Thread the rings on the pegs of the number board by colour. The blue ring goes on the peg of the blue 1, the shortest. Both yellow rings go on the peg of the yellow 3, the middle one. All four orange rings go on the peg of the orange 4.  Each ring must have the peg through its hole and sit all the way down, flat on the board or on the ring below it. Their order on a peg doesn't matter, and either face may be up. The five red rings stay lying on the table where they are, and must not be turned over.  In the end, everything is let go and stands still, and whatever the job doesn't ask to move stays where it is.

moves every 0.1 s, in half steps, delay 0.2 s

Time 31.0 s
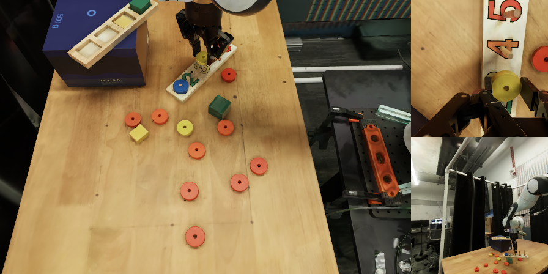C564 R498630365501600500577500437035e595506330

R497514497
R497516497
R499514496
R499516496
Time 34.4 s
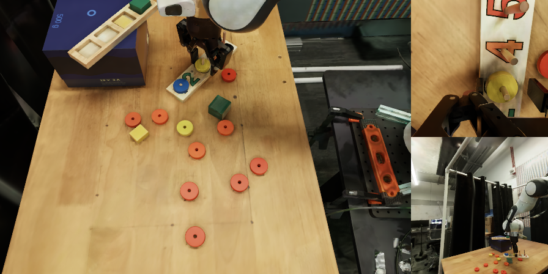C564 R499637365501600500577499437053e592508330

R496494504
R499496501
hold
hold
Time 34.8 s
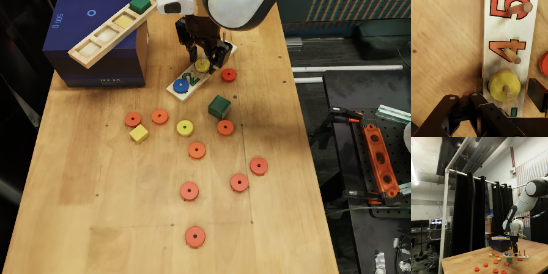C564 R498637365500600500577500437053e592508330

R506490500
R508480497
R506460483500498500500
R504442467501496499500
R493440428500490497500
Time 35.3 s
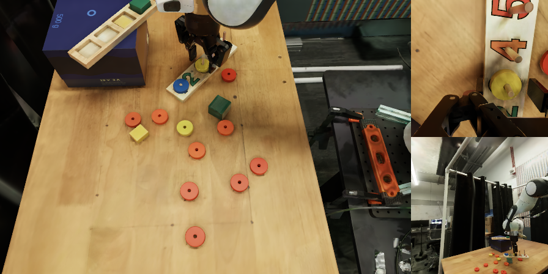C564 R497635365500600500577500437053e593508330

R485444394501484496500
R472464356503480497500
R465484334504478496500
R467502336504480496500
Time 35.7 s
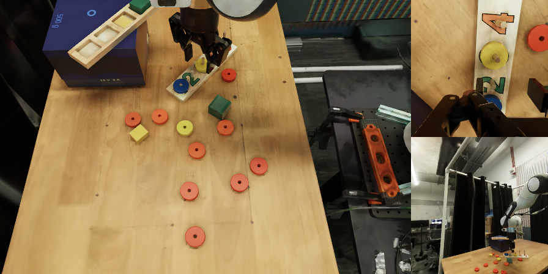C564 R495627355499600498581500442053e596505328

R471512349504482496500
R476536394506486497500
R481558429507492496500
R486574469507498496500
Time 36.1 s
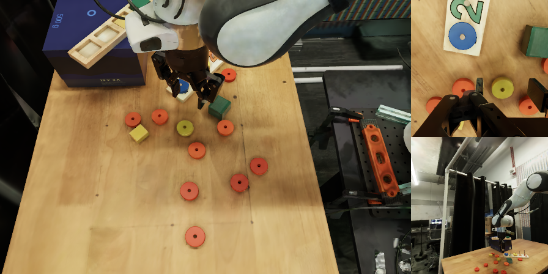C564 R490625330499600497588500452053e596505322

R484582490507500499500
R486568500506502500500
R487552501
R487534499
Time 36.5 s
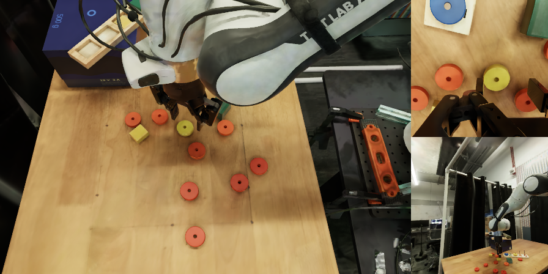C564 R490634323501600498589498455053e592508320

R489524497
R487518496
R489514497
R490514496
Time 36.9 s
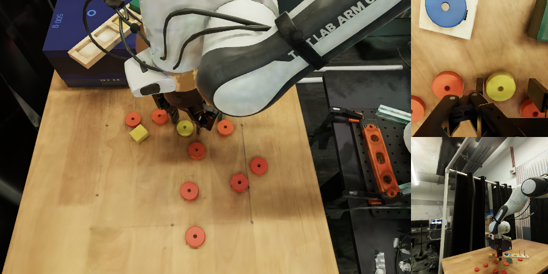C564 R489638324501600499589499455053e590510319

R490512496
R490512496
R490512496
R492512497
R493510499
R496506501
hold
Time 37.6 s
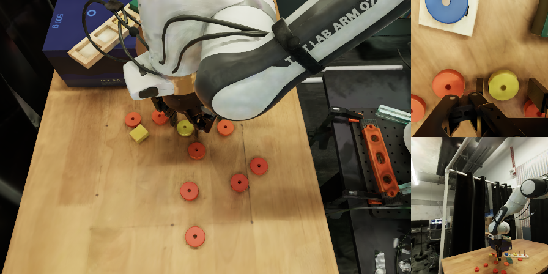C564 R488639323500600499589499455053e589510319

hold
R501496501
R501496501
R504498501
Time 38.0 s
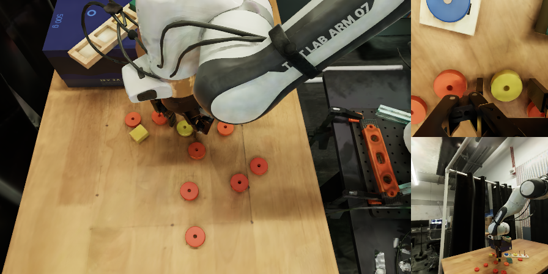C564 R488640323500600500589500454053e588511319

R504498501
R503498500
R504498499
R504498499
R504498499
R503498500
R503498500
R503498500
R503498500
R503498500
R503498500
R503498500500500500460
R503498500500500500460
R503498500500500500460
R503498500500500500460
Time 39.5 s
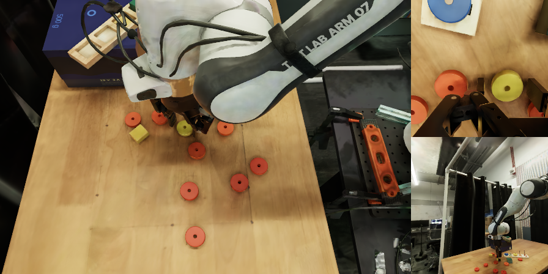C564 R488640323500600500589500454047e588511319

R506500500500500500465
R506500500500500500465
R503500500500500500465
hold
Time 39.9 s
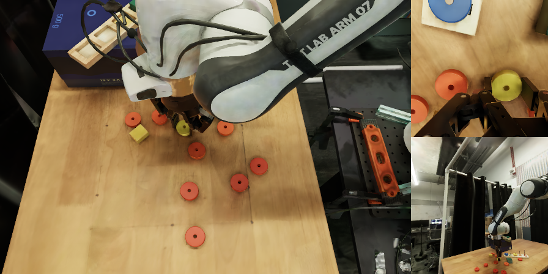C564 R488640323500600500589500454036e588511319

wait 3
R504490504
R508480511
R515458538500506500490
R522440562500508500490
R531432602500514497490
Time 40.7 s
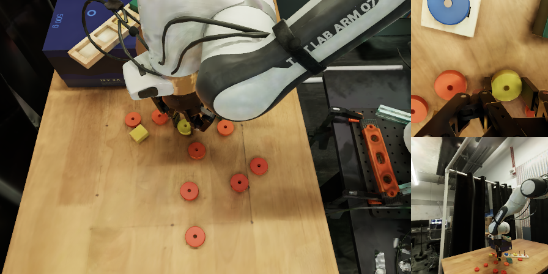C564 R488638324500600500589500454036e590510320

R536430630500518497490
R539448647500520497490
R540468654499520499490
R538486637499516499490
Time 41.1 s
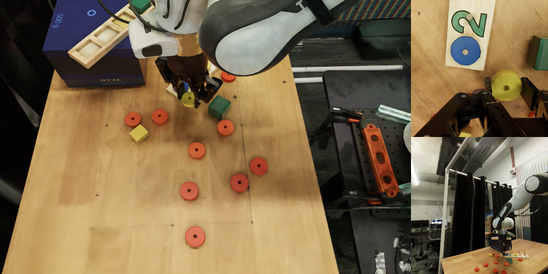C564 R491629339500600500585501447036e595506324

R532498618499514499490
R522502576497510497490
R514504545496506499490
R504508518
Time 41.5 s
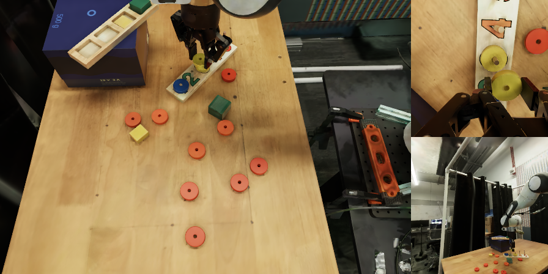C564 R497626361500600502578501438036e598504329

R500514503
R496518496
R493518496
R492516497
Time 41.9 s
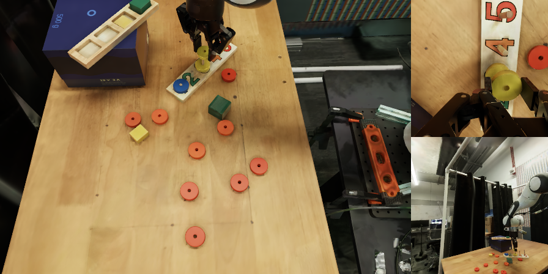C564 R499626365500600501577501436036e598504330

R487514499
R487512499
R486512500
R486512500
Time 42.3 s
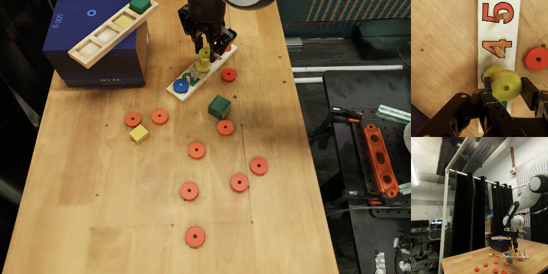C564 R500627365501600501577500436036e598504330

R487510501
R487506504
R487502504
R489498503
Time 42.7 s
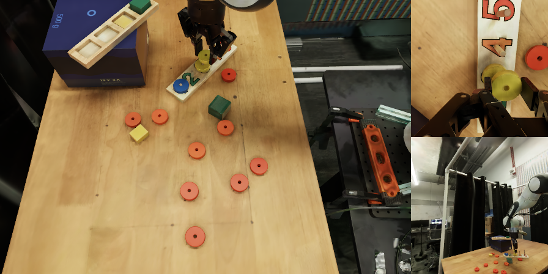C564 R499629365501600499577499436036e597505330

R492498500
hold
hold
hold
